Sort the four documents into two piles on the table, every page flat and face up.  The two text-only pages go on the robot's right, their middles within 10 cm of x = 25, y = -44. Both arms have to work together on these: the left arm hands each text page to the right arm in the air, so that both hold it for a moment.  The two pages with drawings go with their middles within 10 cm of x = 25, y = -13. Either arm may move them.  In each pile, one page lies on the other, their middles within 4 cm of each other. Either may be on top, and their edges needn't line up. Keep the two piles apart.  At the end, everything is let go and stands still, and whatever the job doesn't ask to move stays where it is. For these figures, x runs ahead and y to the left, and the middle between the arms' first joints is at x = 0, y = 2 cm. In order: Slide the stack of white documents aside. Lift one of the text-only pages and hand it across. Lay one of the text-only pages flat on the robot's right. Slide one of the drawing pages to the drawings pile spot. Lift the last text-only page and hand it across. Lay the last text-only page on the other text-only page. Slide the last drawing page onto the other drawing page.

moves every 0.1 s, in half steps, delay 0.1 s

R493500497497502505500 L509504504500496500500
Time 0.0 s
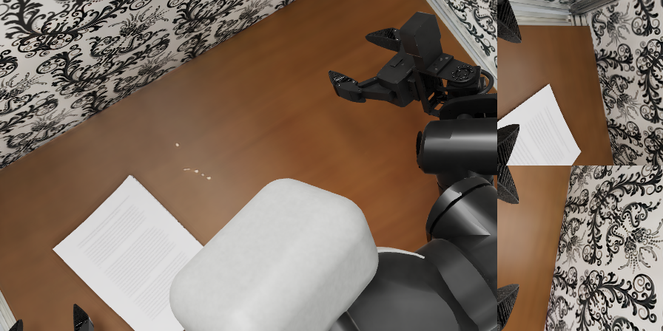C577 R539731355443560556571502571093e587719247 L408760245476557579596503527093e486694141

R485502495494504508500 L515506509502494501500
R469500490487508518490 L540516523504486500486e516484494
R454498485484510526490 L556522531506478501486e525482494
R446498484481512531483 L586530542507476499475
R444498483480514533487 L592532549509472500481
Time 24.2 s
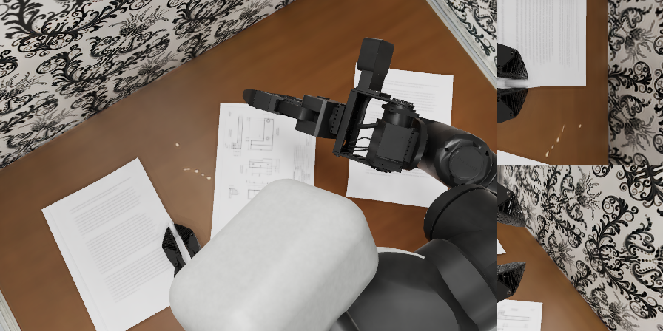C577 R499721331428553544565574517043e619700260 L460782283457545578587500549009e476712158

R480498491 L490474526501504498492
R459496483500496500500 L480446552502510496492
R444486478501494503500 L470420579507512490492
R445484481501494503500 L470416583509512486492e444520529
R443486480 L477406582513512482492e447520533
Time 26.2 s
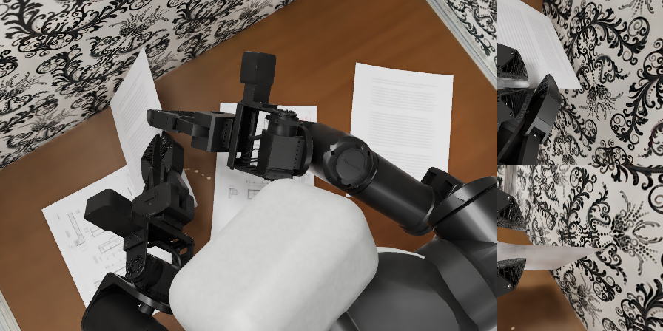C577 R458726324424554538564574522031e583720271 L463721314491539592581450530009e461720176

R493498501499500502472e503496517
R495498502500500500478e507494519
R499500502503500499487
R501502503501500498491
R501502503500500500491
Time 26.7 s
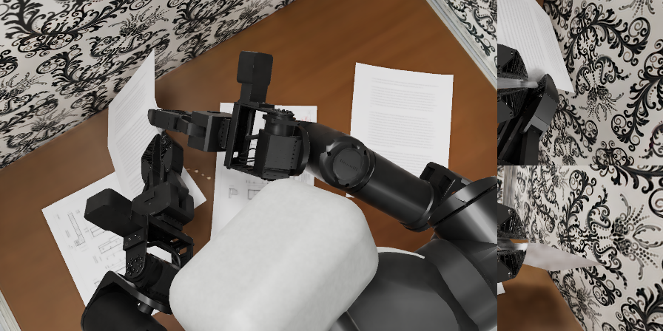C577 R457725324424553538563575523011e583720274 L462722314491539591582451530008e458720175

R500502504500500500491
hold
hold
hold
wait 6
L502498501500500500514
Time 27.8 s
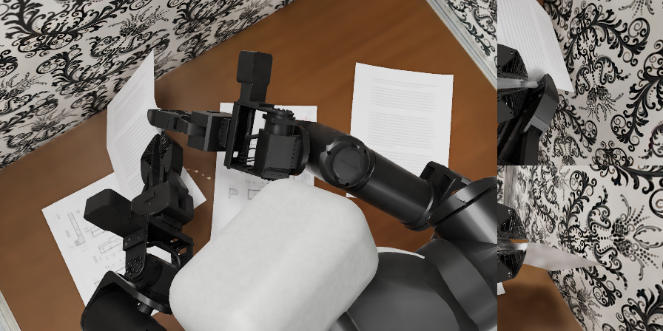C577 R457725324423552537562575523010e583719274 L462722314490539591582450530008e457720175

L502498501500500500510
R514502502500502500492 L499498497500500500522
R525494498501502503492 L491506496498500499516
R553498500500506504492 L485504493498500499512e478494494
R572502502499508506492 L482504492e477494494
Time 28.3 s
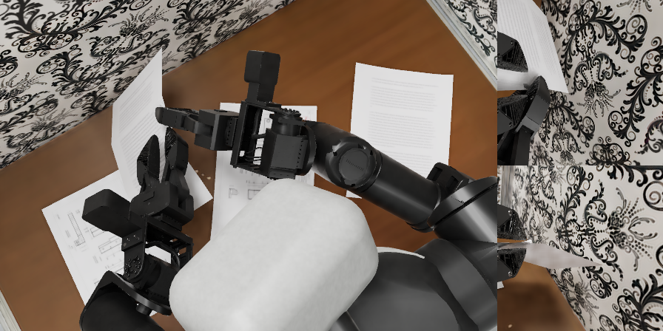C577 R461726326424552539563575522009e588718272 L463720314492538592581449528029e457720175

R601508505498510508492 L477504492
R620508507498510510492 L476504491498498504500
R638512507497512507492 L474524490496498509500
R642514507497514507492 L477542487493498510500
R644516507498514508492e593400400 L476572485491498514500
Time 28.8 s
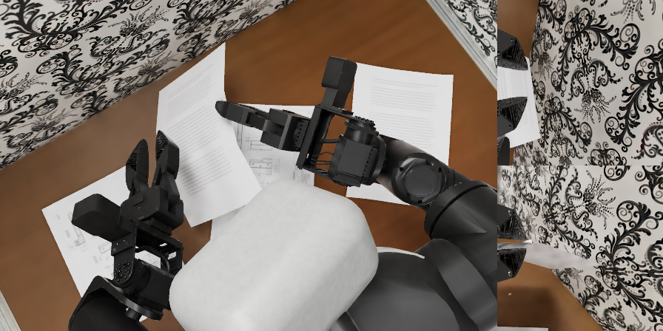C577 R488726329424546546558580516009e613705259 L458721313490539592583452529031e453718173

R644516507497514507492e572396397 L479592484492498518500
R648516509497516507492 L481618478487498523500
R647514511497516507492 L484630477485500524500
R649518512495516506492 L488632468485498524496
R649516512497516505492 L490624460485496524500
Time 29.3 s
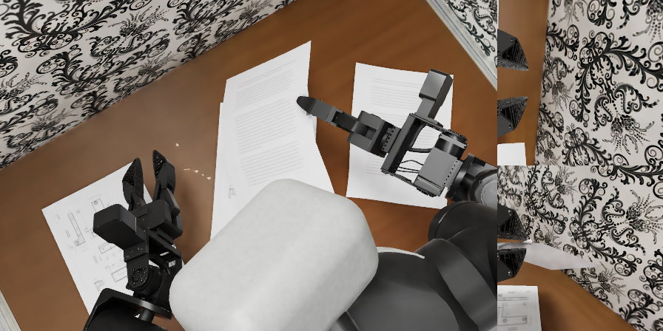C577 R523729332426539555551585508009e629680237 L452743310481541589589470533031e452715167

R649516512499516506492e500434438 L505616443485494522495
R647516511497516507492e494450451 L507606433486492520500
R647514515497516507492 L517598415485488517495
R647510515498516508492 L520586405485486517500
R645512514498516508492 L523572412488490512500
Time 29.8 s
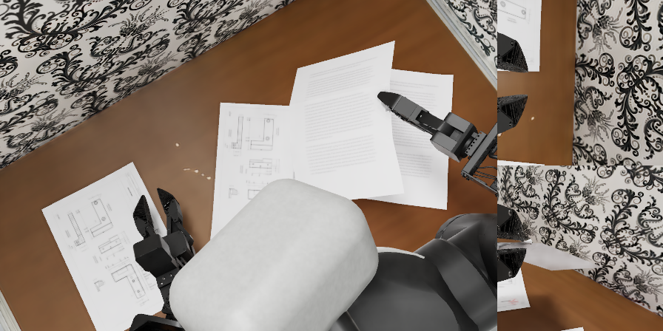C577 R559731335430534563545589501009e630666226 L452766295465544583590491542025e457713161

R642516513498516508492 L519562425490492511500
R623532511498514508492e501508507 L511542448494492508500
R606548509498512508492e501526516 L511532463494496504500
R577566509500508509492 L502516481
R557582506499506506492 L499512488
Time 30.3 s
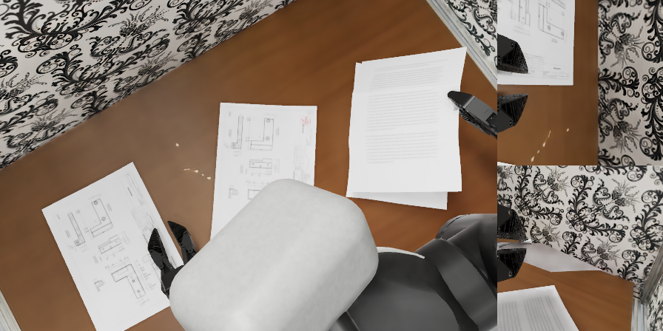C577 R590739338436530571538592495009e631666228 L456776283458545579588498548024e462711156

R533596500499502506492 L499508493
R523600498499502506492 L499508493
R519594498 L499506493
R521582498e481564537 L499506493
R518554499e483548527 L500506496
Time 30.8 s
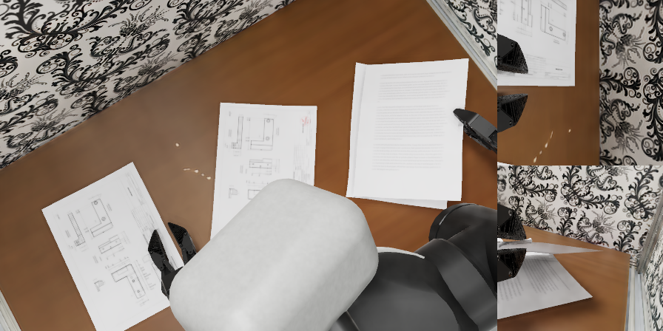C577 R600763337436529571535593494009e630679237 L456776282458545579588499548024e463710156

R510532502 L499506497
R502514501 L499504497
R497504501
R497496501
R496498500
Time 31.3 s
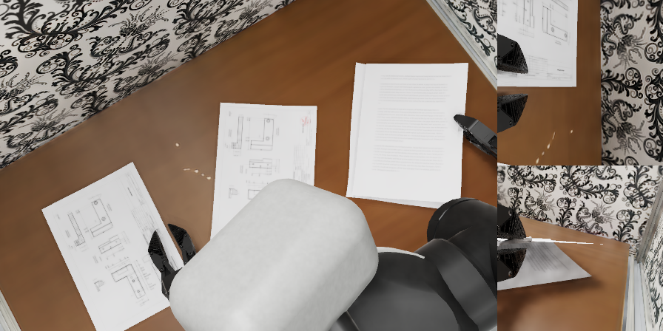C577 R603769337437528572535594494009e628684241 L456777282457545578588499548024e463710155

R496498500
R496498500
R496498500
hold
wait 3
R504504500500500487518 L502508496
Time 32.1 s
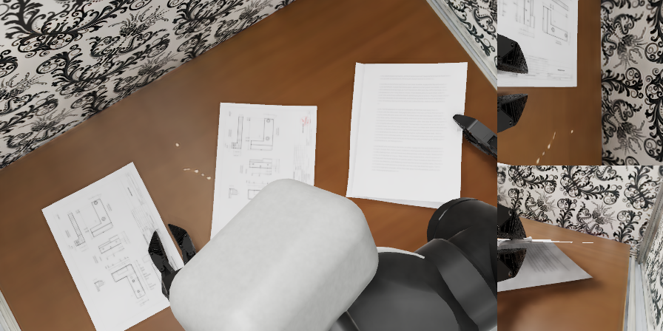C577 R602769337436528572534594494009e628684240 L456777282457545578588499548024e463710155

R509512500497500474518 L505516494
R513512495495498469540 L508520497
R512512492495498467532 L512520503
R521508492496500470540 L510514507
R527504490496500471532 L506508507
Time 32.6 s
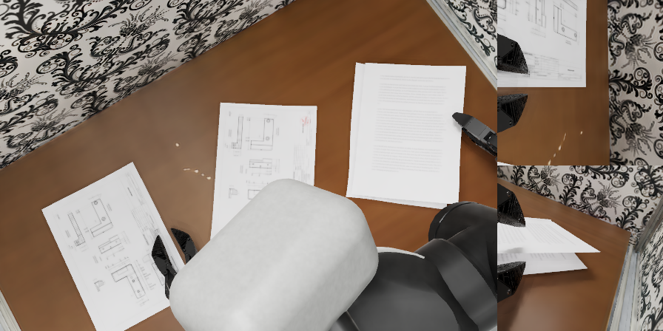C577 R604772338444544570555583492047e629679236 L457782280457546578588500548024e464711156

R530488492497500474518 L504502506502502501476
R528474493497500479507 L502498505502502501476
R513450495498500486493 L520480524503506499484
R499430497498500490492 L535466543503512499492
R482424501500500496488e496460465 L557460557503522499492
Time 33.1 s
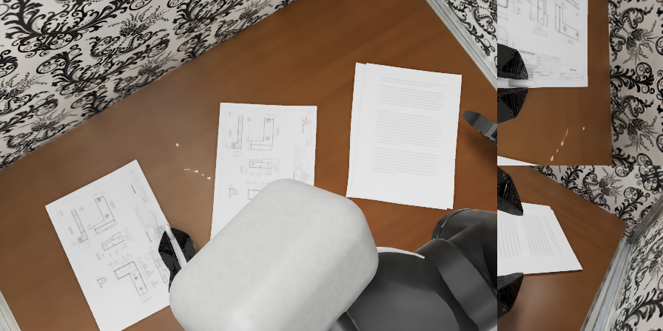C577 R608765337453555569569572490068e631671230 L459782282459546579589501546009e464712158

R473428501501500498492e492470465 L571466561503530499492
R479448502500500500493 L586472562503536499492
R488466501 L592476563502538501492
R498486499 L601480558502536501492
R502496496 L608482552503532499492
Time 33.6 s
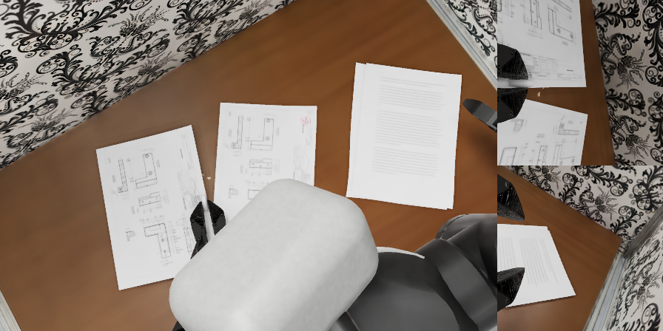C577 R603752338453555569569571490057e630664225 L479776296483546587598501519009e461715164

R504502495 L621488543503526499492
R503502497 L629494536501522498492
R503500497 L638500526501518498492
R503500497 L638500522501514498492
L621502514501510498492
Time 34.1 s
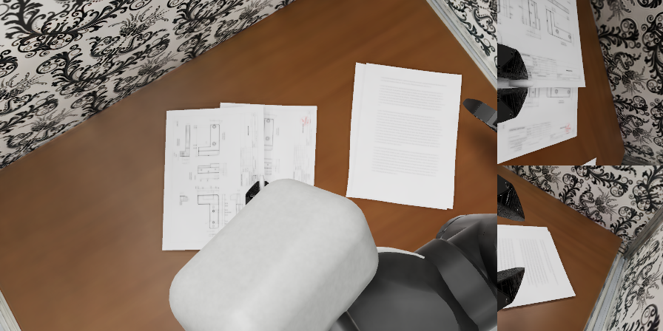C577 R603752337454556569570571490057e630664225 L509775305500546589600501500009e467720175

L602500514501508498492
L566500511
L544496509
L519512507e488506525
L508526506e478508527
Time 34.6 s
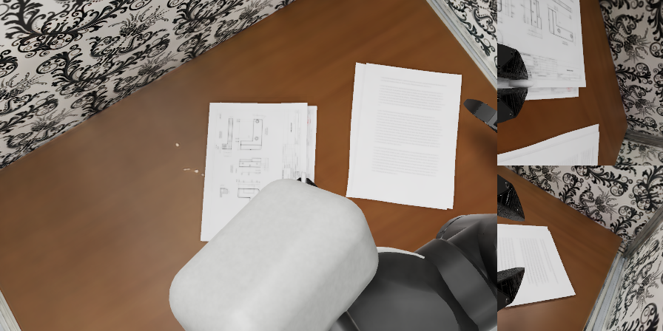C577 R604752337454556569570571489057e630664225 L527776307504546589600500496009e476722182

L500524504502504501514
L502512501
L503500503503502499517
L502496505503500499510
L483478514501500498510e470504513
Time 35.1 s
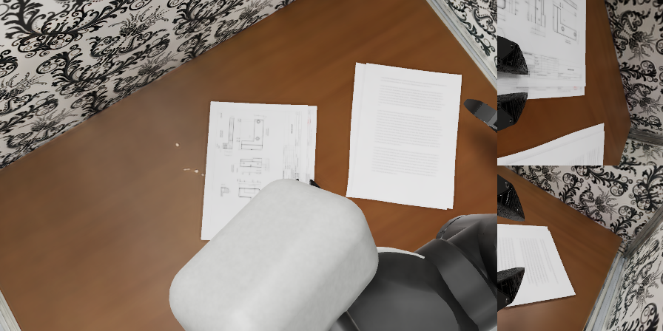C577 R604752337454556569570571489057e630664225 L527781307504546589600500495023e473723185

L465458523501500498507e454504514
L435450531504502502512
L420458529502502501509
L409472526502500501512
L411474525504498500508
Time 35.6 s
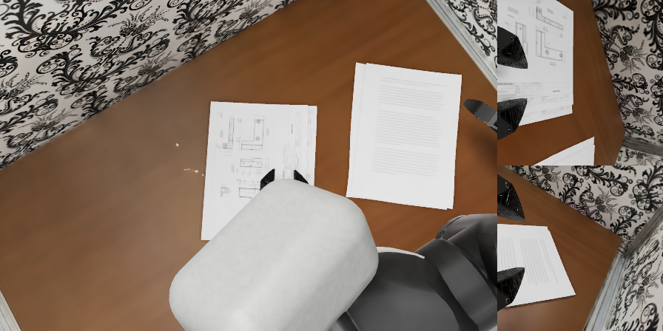C577 R604752337454556569570571489057e630664225 L514773312505546589600500494037e463723186

L435486516502500501507
L457490513
L483492508
L494496504
hold
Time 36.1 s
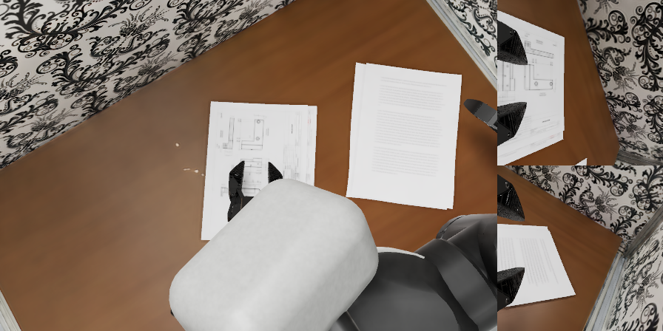C577 R604752337454556569570571489057e630664225 L503771314505545589600500495045e455722185

hold
hold
L502498501
L501498503
hold
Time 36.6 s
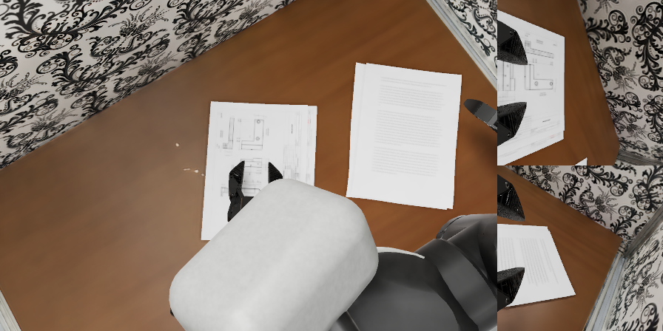C577 R604752337454556569570571489057e630664225 L503771314505545589600500494045e455722185

hold
hold
hold
hold
hold
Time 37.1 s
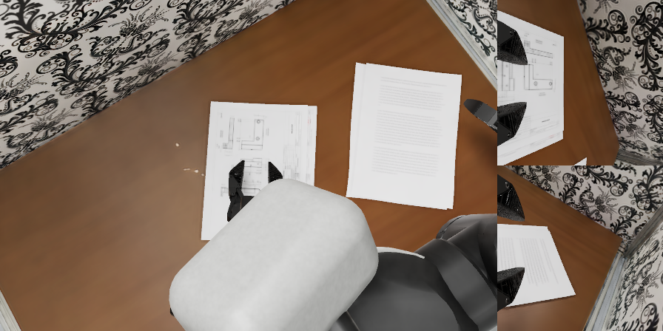C577 R604752337454556569570571489057e630664225 L503771315505545589600500494045e455722185

hold
hold
hold
hold
hold
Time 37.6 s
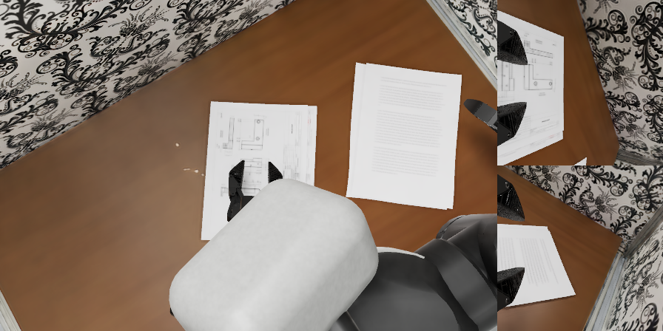C577 R604752337454556569570571489057e630664225 L503771315505545589600500494045e455722185

done
